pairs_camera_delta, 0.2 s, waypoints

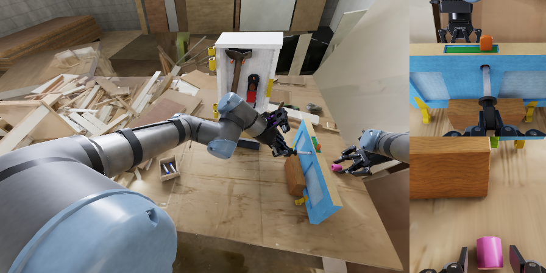R 603 137 754, -52 50 70, 16 -74 65, 51. L 310 54 625, 78 50 38, -16 74 -66, 13. Camera 734, -10 -67 -74

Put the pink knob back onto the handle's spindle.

R: position x=-3 y=+2 z=+3 rotation rx=+0.1 ry=-0.1 rz=+0.2 grip=-1 | L: position x=+18 y=+1 z=-3 rotation rx=+0.1 ry=+0.0 rz=+0.0 grip=-13
